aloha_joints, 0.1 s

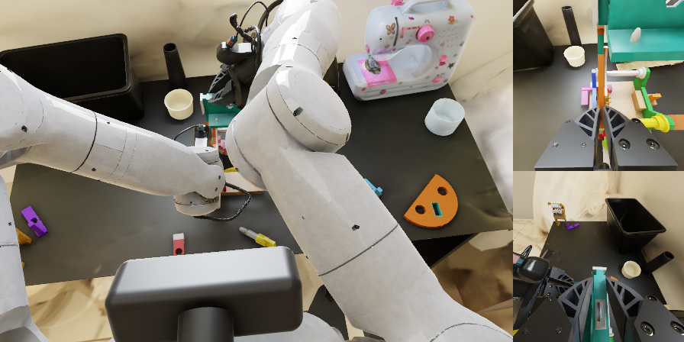R joints 16 -118 -138 -58 -171 -29 85, 553 18 238, 6 71 -70, 100 -2 6, 19. L joints -21 -78 50 -108 -155 -24 46, 487 43 116, 66 -2 -75, -3 -100 0, 8. Camera 0 -27 856, 51 -4 -86, -7 -100 0
[-0.370, -1.369, 0.874, -1.884, -2.697, -0.426, 0.807, 0.09, 0.275, -2.060, -2.401, -1.020, -2.981, -0.511, 1.478, 0.21]

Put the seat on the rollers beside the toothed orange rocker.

[-0.370, -1.369, 0.874, -1.884, -2.697, -0.426, 0.807, 0.00, 0.264, -2.056, -2.402, -1.015, -2.983, -0.510, 1.477, 0.00]
